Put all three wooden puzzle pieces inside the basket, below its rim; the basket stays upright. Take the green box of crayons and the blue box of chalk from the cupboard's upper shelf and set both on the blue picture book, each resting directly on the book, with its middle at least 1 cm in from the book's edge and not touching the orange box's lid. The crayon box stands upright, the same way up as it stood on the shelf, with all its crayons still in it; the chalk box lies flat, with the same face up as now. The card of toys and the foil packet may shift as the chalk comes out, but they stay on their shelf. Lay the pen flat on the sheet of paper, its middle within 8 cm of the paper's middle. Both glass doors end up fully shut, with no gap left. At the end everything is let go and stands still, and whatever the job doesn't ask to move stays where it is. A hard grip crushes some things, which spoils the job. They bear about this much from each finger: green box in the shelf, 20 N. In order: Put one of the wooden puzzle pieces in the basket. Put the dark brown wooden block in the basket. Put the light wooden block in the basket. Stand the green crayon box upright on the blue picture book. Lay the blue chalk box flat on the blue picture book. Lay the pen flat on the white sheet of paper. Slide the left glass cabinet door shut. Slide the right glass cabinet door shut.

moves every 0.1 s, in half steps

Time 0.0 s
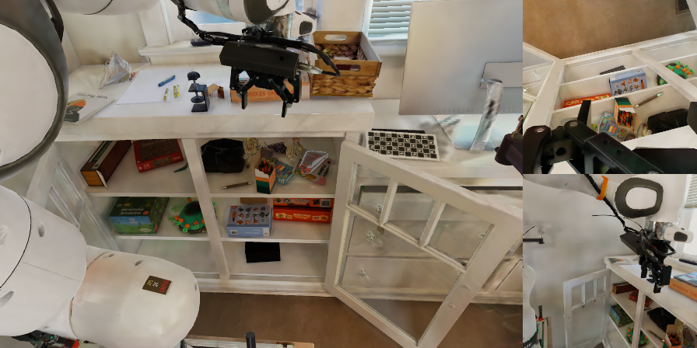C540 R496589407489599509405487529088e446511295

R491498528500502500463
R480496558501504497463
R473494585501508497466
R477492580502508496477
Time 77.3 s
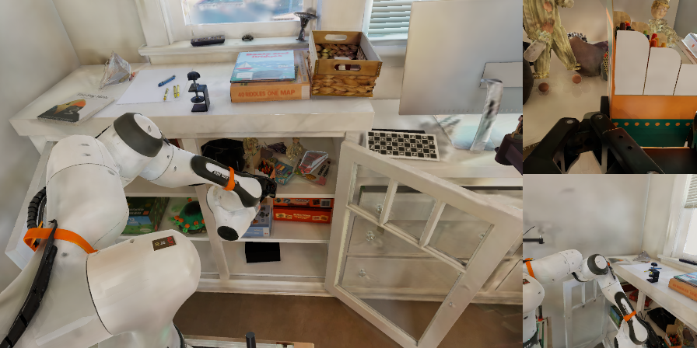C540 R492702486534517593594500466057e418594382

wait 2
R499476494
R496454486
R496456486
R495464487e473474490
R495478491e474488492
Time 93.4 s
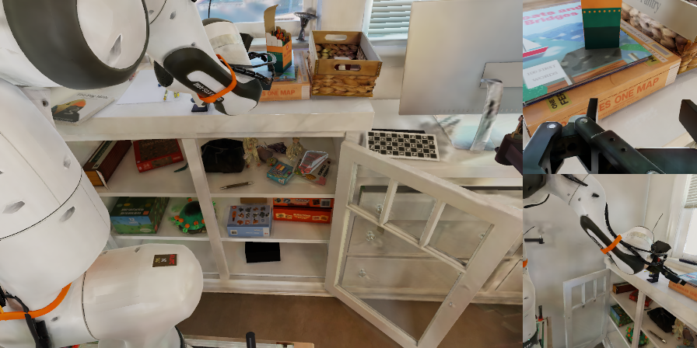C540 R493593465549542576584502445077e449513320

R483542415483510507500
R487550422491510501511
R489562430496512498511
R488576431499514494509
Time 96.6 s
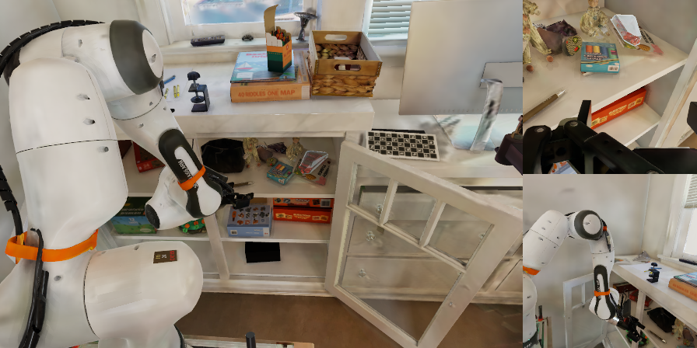C540 R475681447560539570576498435088e433541367

R503572556511490498500
R518560566509492499500
R533548576510494501500
R547540588510494501500
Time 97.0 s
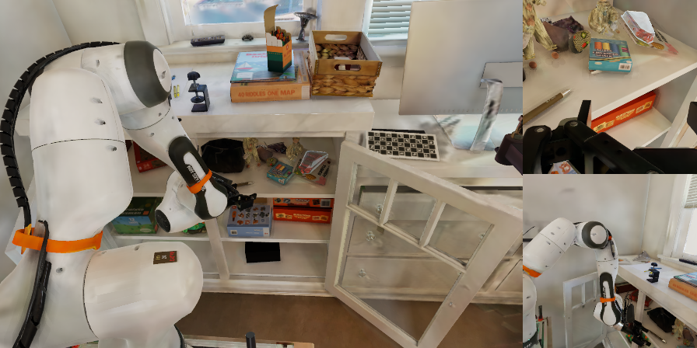C540 R477688455559536572578497437088e433550373

R542534573508494502500
R544538572506494503500
R543538574505494504500
R547538584505494504500
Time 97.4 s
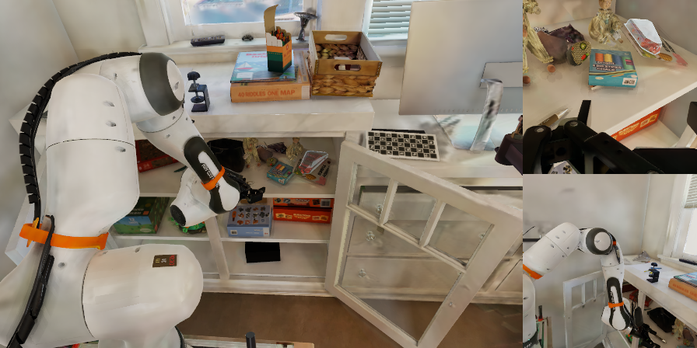C540 R484690465559534573578498438088e436556377

R539536572503494505500
R542538573502494503500
R544540576501492502500
R547540581503492501500
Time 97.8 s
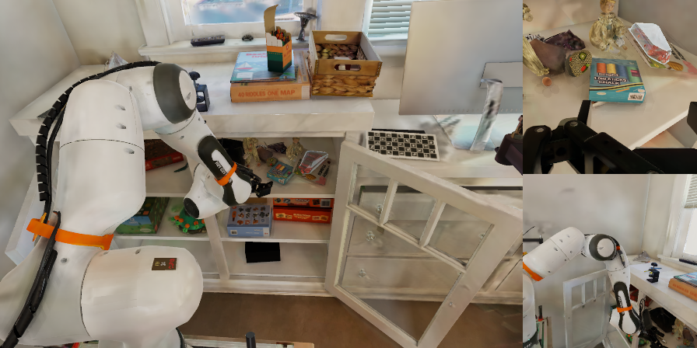C540 R491692474558533574579499439088e440562380

R539536572503492501500
R538536566501494502500
R531536558500494500500
R527532554500494500500
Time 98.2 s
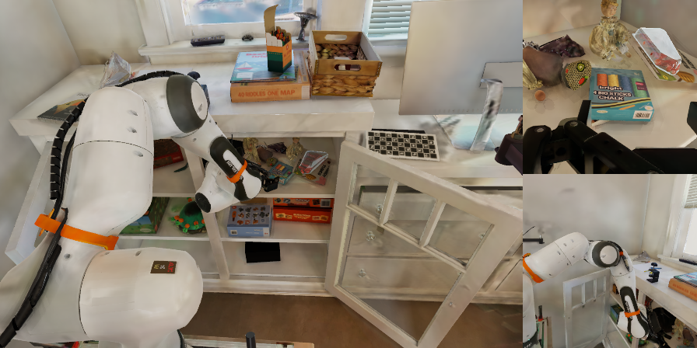C540 R497694483558532575579500439088e444569382

R523530547500494500500
R519530540501494502500
R516528535501494502500
R513526530501494502500
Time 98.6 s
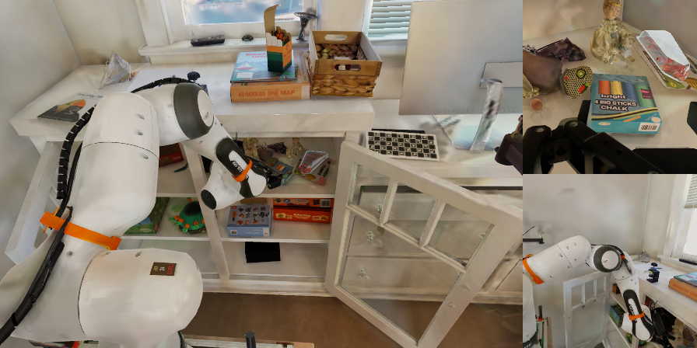C540 R500695487558532575579500439088e445573383

R513524527500494500500
R512522525500494500500
R512522525500494500500
R509522520501494502500
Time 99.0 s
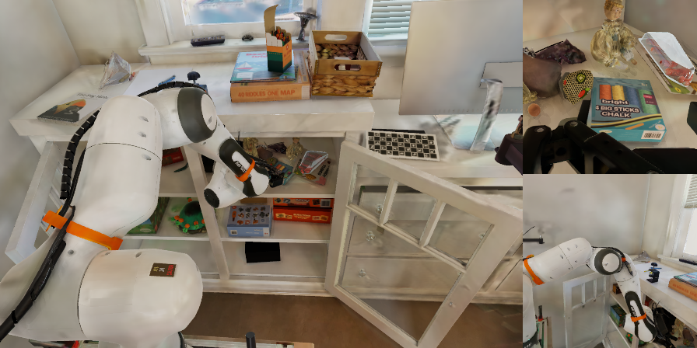C540 R501696490557532576580499440088e446575384

R506522515499494503500
R504520511
R502518508e502520503
R502516508e502518503
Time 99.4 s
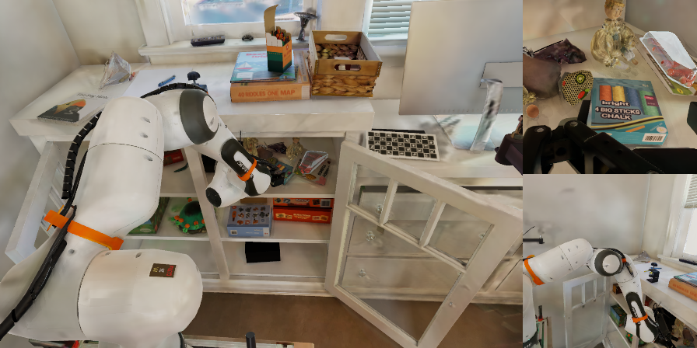C540 R502697491557532576580500440088e447576384

R500516507
R497516506
R496512505
R499506503
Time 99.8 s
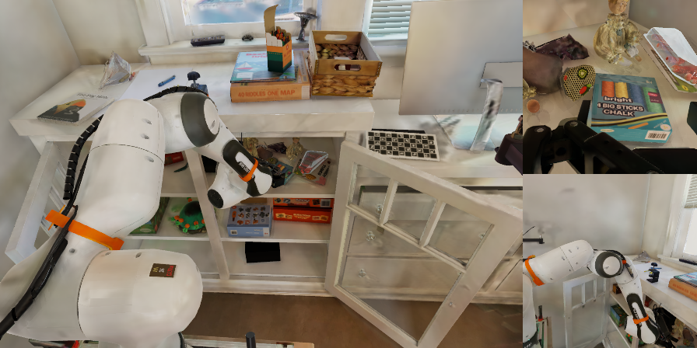C540 R502699491555533577581499442088e447578384

hold
hold
hold
hold
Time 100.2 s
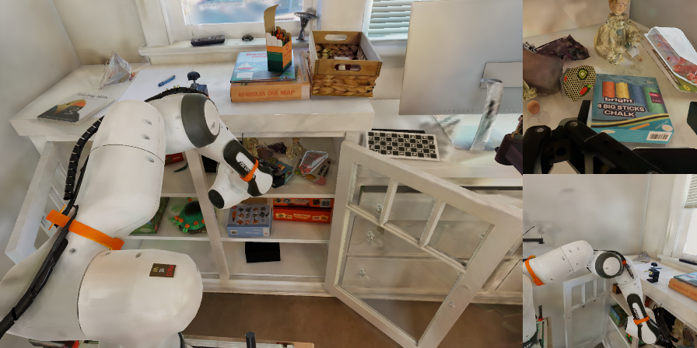C540 R502699492555532577581500442088e447579384

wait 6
R508504518
R517510534
R522512542
R522528534
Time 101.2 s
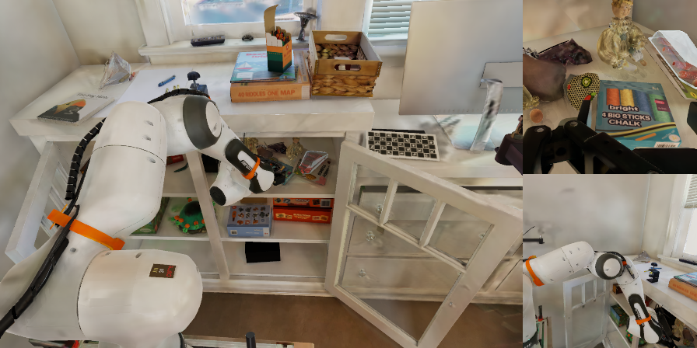C540 R503698495554533577582502442088e448580385

R519542521
R512548512
R507540508
R505534509
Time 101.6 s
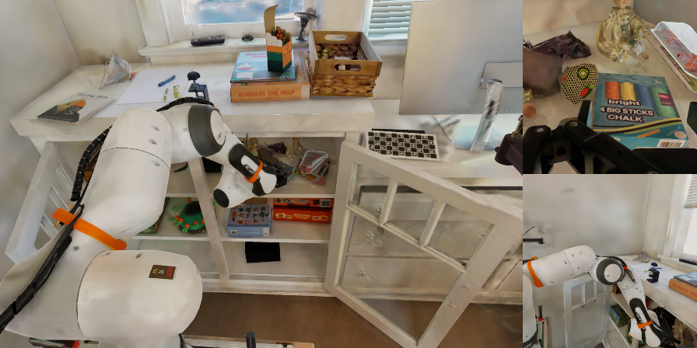C540 R504703496554533577582501442088e449585385

R505528509
R507526508
R508528507
R507530505
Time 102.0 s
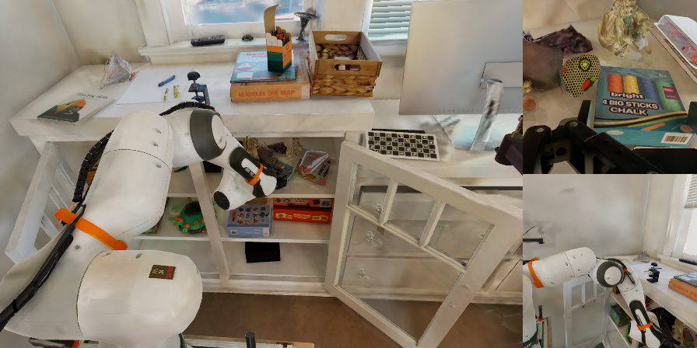C540 R504705497554533578582501443088e449588385

R509526504
R509522504
R508520502
R506518503
